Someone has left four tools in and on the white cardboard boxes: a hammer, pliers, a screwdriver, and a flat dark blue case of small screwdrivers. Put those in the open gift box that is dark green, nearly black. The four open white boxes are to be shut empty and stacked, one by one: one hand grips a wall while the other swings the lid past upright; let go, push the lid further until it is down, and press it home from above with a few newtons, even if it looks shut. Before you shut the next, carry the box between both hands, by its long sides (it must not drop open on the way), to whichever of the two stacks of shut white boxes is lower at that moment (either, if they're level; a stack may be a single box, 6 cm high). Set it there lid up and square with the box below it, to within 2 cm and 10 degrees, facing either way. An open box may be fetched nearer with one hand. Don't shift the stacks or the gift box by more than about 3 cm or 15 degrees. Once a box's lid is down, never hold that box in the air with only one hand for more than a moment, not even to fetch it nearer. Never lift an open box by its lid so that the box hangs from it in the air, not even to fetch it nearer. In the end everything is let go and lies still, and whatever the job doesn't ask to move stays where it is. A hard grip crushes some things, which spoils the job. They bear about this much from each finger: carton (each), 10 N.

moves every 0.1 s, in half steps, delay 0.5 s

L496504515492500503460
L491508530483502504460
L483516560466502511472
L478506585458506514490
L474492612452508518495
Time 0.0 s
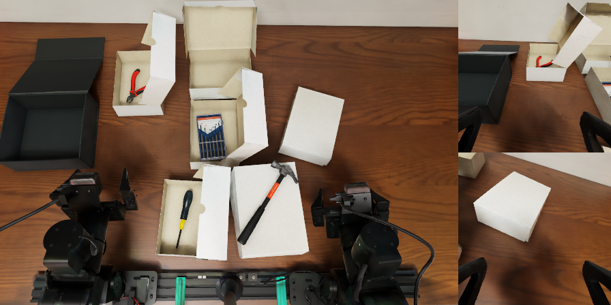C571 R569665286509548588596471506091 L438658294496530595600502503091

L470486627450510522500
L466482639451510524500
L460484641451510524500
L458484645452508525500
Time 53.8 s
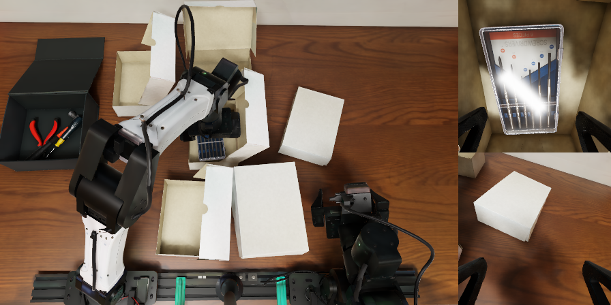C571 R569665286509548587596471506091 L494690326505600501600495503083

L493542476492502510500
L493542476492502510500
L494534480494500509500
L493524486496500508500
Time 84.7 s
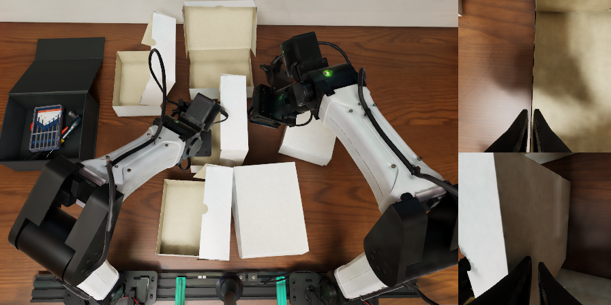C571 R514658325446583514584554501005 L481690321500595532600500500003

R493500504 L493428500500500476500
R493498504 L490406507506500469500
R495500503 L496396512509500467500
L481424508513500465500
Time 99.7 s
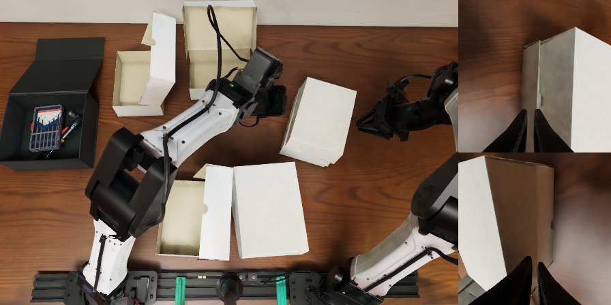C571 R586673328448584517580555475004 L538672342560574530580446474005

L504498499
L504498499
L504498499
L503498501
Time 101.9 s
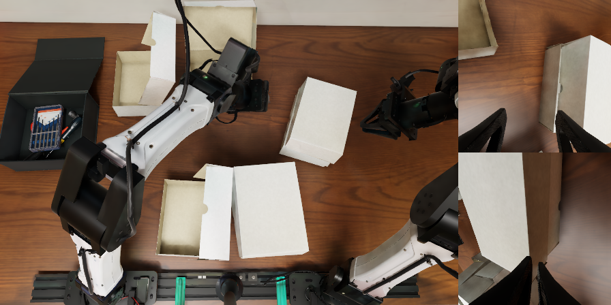C571 R581660323449585513581553476004 L520665340553578533585452478045

R354450470521478478500 L384522397497494531500
R370456472519482478500 L413530368495494532500
R382458476517486479500 L429534355495492532500
R418460490518494483500 L438538344495490532500
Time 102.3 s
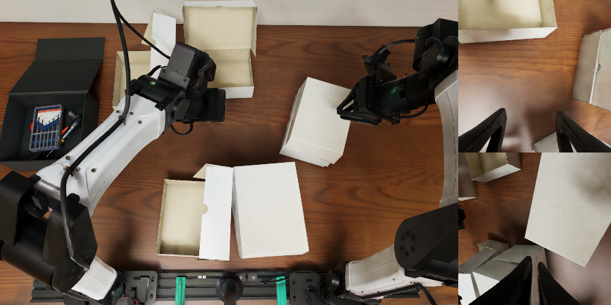C571 R555641321453587517588547503004 L491662330539586533592464484045

R443460502520498487500 L446538341495488532500
R476472507516504492500 L444542352495484532500
R493478512513506494500 L443544362497480531500
R500482510509504496500 L449556397498480526500
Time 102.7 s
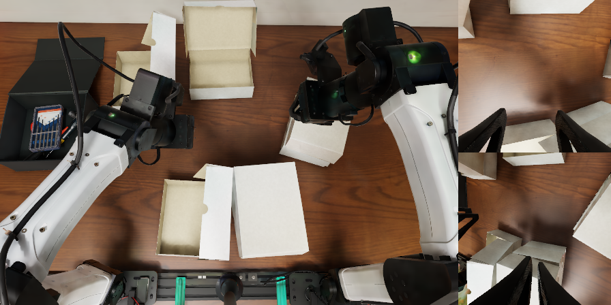C571 R532635316457589516589539522004 L477662314528590534596475487045

R498482508511504498500 L455564427499478520500
R497482509511502498500 L464566461498480516500
R497482507509502499500 L471564479497484514500
R498484504509502499500 L478548493498490511500
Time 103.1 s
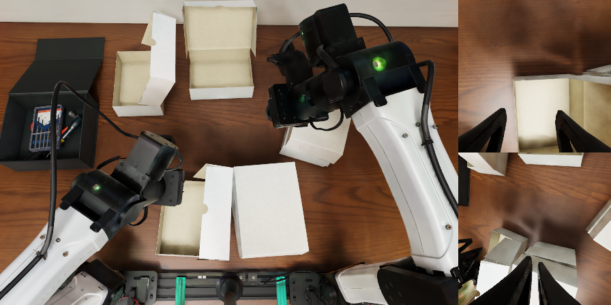C571 R523632314461590518590533527004 L471664286515593532598489486045

R498486504506500498500 L482534495497494509500
R500490500 L484528494497496509500
R502490499 L484526494497496509500
R502498496 L484526494497496509500
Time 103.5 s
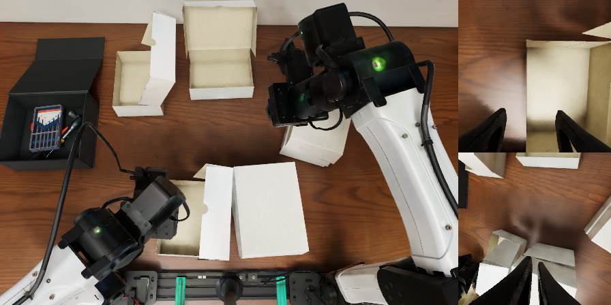C571 R523632315462590520591532527004 L466672275506594533600496493045

R499498496 L484526494497496509500
R499498496 L488522493496498508500
L493512497
L497506499
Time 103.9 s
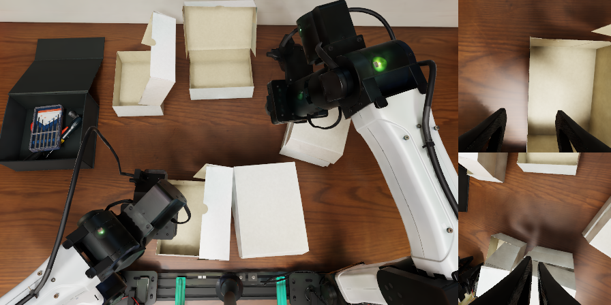C571 R523630316463590523591530527004 L466673275506594534600496494045

hold
hold
hold
hold
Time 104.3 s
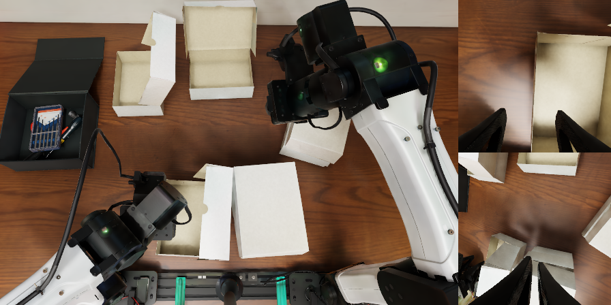C571 R523630315463590523591530527004 L464676274502595532600500495045

hold
L500518500
L500536500
L498560497
L497572495
L496560493
L496544493
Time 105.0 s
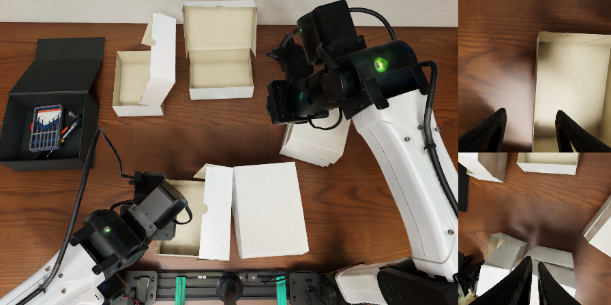C571 R523630315463590523591530527004 L464676274502595532600500495045

L499520498
L499508498
hold
hold
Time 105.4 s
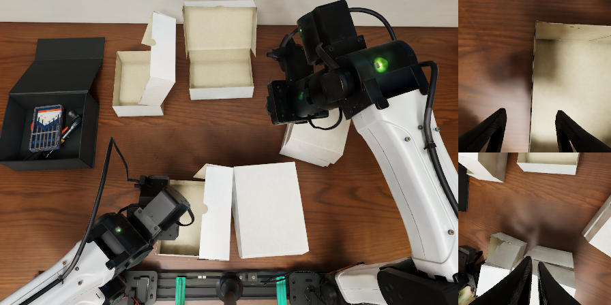C571 R523630315463590523591530527004 L464688274502595532600500495045

hold
L500500500502500499462
L500500500502500499462
L500498500500500500484
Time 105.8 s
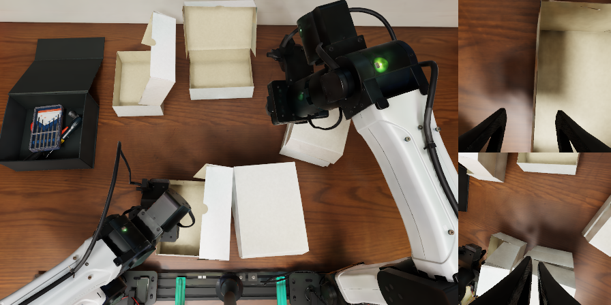C571 R523630315463590523591530527004 L464690274501595532600500495045

hold
L503496501
L503496501
L503496501
hold
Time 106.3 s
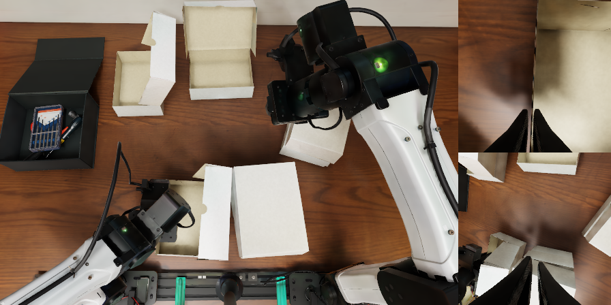C571 R523630315463590523591530527004 L464690274501595532600500495003

L501496502
L501496502
L501496502
L502496503
L502496503
L502496503
L502496503
L502496503
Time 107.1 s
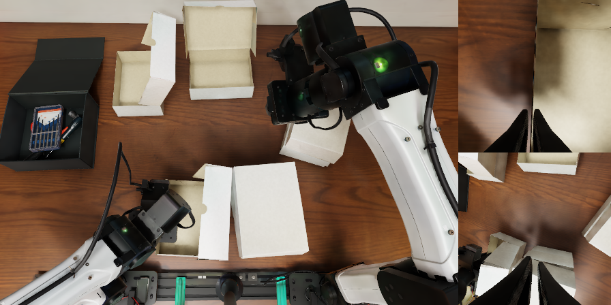C571 R523630315463590523591530527004 L464690274501595532600501495003

L502496503
L502498503
L502498503
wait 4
L495496503
L489492505
L477484513
L469478519
L471480539
L478484556499506498500
L489492580497508499500
L497500596494508499500
R498502501498502501500 L501504605494508499500
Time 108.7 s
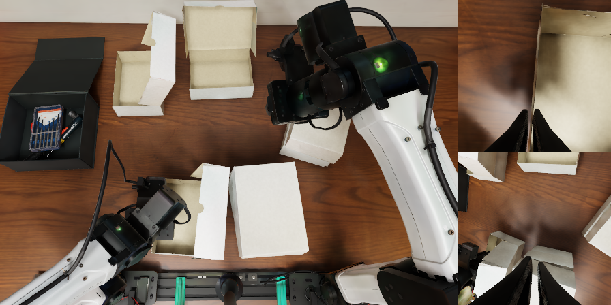C571 R523630315463590523591530527004 L461688276500594533600501498003

L502506607494506499500
R484512498487506509500 L502508600495506496500
R473524496474510515500 L503510594497504495500
R456540496458516524500 L503518565497504495500
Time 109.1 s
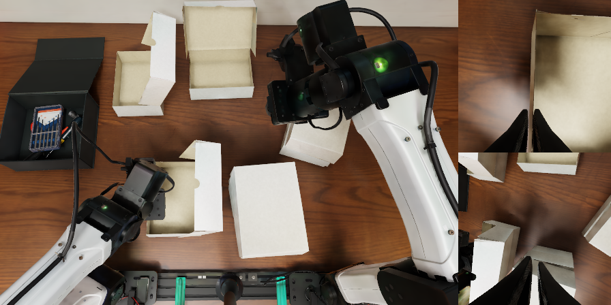C571 R523630315463590523591530527004 L457685287499594534600501501003

R443560498444520528500 L505526540497504495500
R446560498445520525500 L505528514495504496500
R454550497452516523500 L503528505495504496500
R470528499470510516500 L504520502495502496500
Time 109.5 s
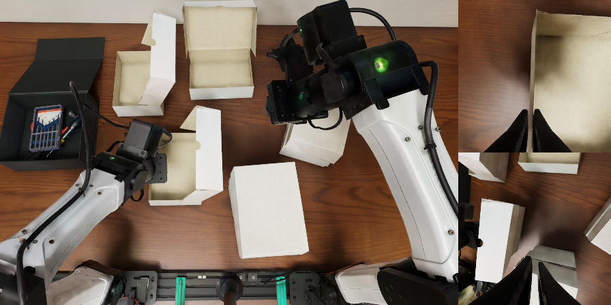C571 R521629314460589521591534525004 L456685308498594534600501502003

R481516501482506510500 L503516498495502496500
R491514504489504505500 L502514496495502496500
R495516503491502501500 L502512496
R496518505493502500500 L502512496
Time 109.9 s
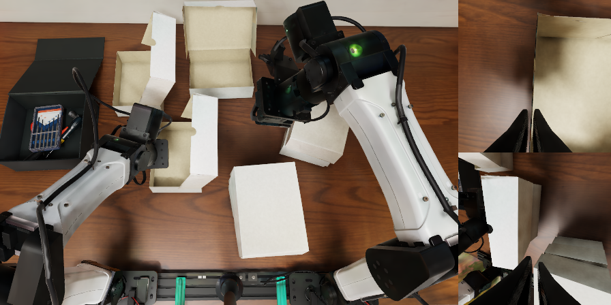C571 R514636314451587503587549507004 L457687313498594534600501501003

R499518506493502500500 L502512496
R499518506494502499500 L501510497
R501514504 L502508499
R501508502 L502504499
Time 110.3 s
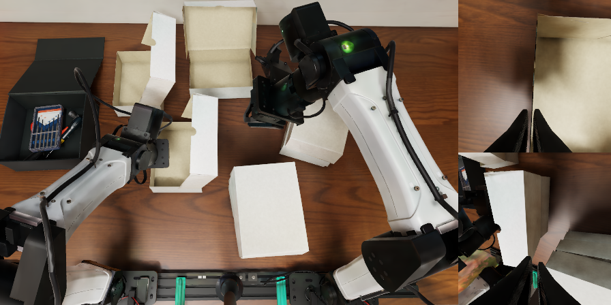C571 R512636313447585500585553503004 L457688314498594534600501501003

R501506502
R501504502
R501504502
R500504500
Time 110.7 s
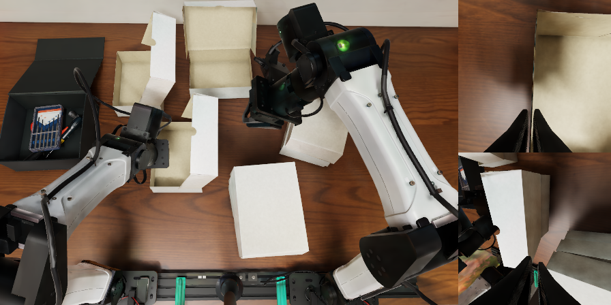C571 R512638313447585499585553501004 L457689313500595532600500501003

R500504500
R502504499
R502506499
R502504499
R502504499
hold
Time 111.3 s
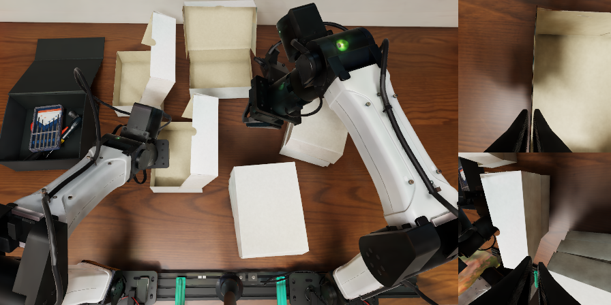C571 R512638314447585499585553501004 L457689313500595532600500500003

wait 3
R499524498
R497546499
R494582494
R490600492
R471580486
R454546485
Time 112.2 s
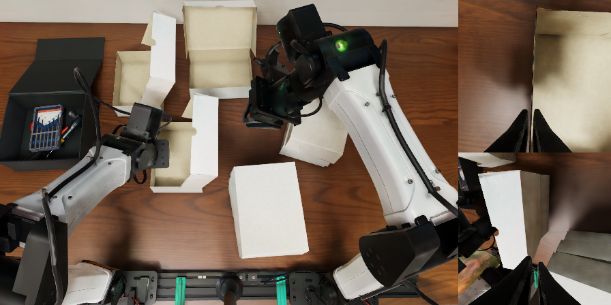C571 R512640314447585499585553501004 L457689313500595532600500500003

R432504493
R425490496
R423486501
R421474512502506499500
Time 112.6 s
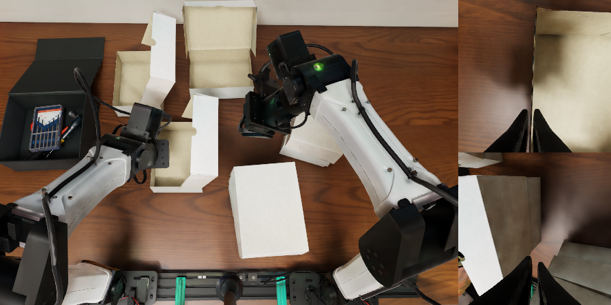C571 R510656315447585498585553500004 L457689313500595532600500500003

R434472516504506499500
R442476515504506499500
R466482514504506499500 L500502500500500500540
R478484515504506499500 L499502498500500500540
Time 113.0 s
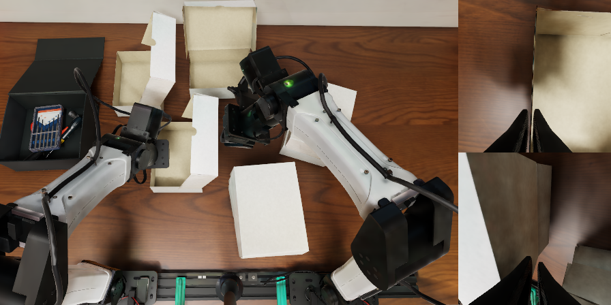C571 R499660311447585495585553501004 L457689313500595532600500500003

R488482515506504501500 L499496498502500499527
R490480514508502502500 L497492499501500497508
R492480513508502502500 L494464499501500487500
R492480513507500503500 L493434500502500477500
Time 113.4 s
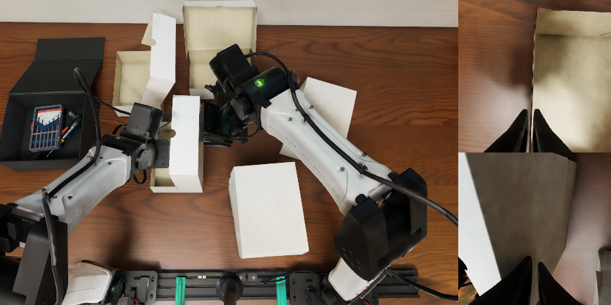C571 R489659311448585495585552500004 L457689313500595532600500500013

R491480511507500503500 L496410508507502471500
R492482510506500501500 L503398522515504468500
R496492505 L491426516516504467500
R499496503 L475454510518504466500
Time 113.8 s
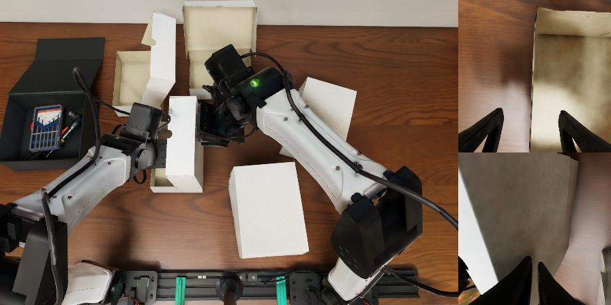C571 R488659312448586495586552499004 L456689312502596530600498501050

R497502499 L462474501521502459460
R493504500 L460488491523504455460
R476510497 L482506476520506455479
R462516497501502497500 L505510475519508456500
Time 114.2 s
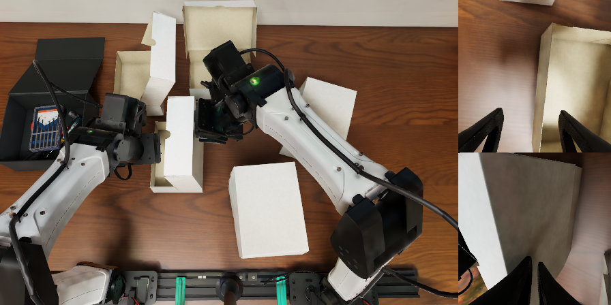C571 R487657313447585498585553500004 L453679313514594531599484505050

R446526498506504494500 L525520476516510463500
R438534501509508489500 L527528479515508468500
R441554501515512480500 L530548480509508477500
R446570505519516475500 L529568478502506484500
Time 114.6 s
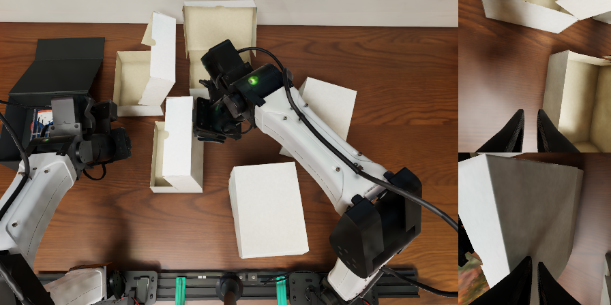C571 R486657313448585498585552500004 L443677315527587542594467508009

R462584509519516475500 L526568478495506489500
R481590511518516476500 L523556477492504491500
R502582511512514482500 L519530482496502493500
R519578504504512485500 L516516484497502495500
